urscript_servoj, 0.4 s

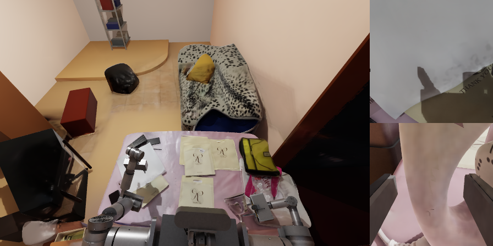R joints 94 -49 -90 -86 111 102 -94, 228 -318 101, -16 93 -34, 99 17 0, 44. L joints -117 -87 105 -110 -11 134 -21, 460 426 104, 1 2 -100, 1 -100 -2, 80. Camera -58 43 1238, 68 4 -74, 6 -100 0
servoj([1.6421, -0.8506, -1.5654, -1.4959, 1.9417, 1.7865, -1.6333]) # right
rq_move(114) # right
servoj([-2.0379, -1.5174, 1.8381, -1.9174, -0.1999, 2.3444, -0.3726]) # left
rq_move(0) # left

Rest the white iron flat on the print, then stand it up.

servoj([1.6314, -0.8563, -1.5654, -1.5054, 1.9366, 1.7717, -1.6317]) # right
